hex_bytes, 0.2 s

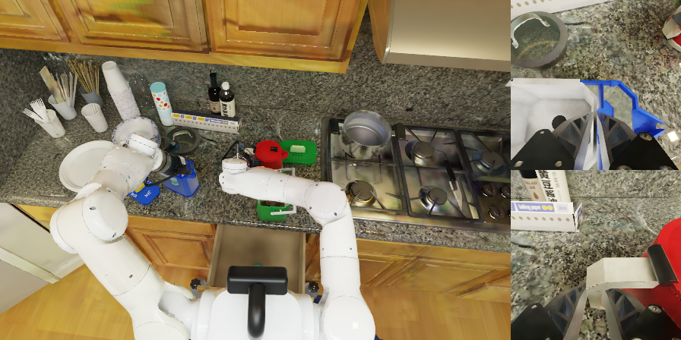R -36 1026 748, 8 66 75, 99 0 -10, 13. L -263 983 655, 21 88 42, 89 0 -45, 3. Camera 1113, 1 83 55, 100 -1 0

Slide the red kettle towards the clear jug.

800800800800800800FFF7FC7FD807800800800FFF
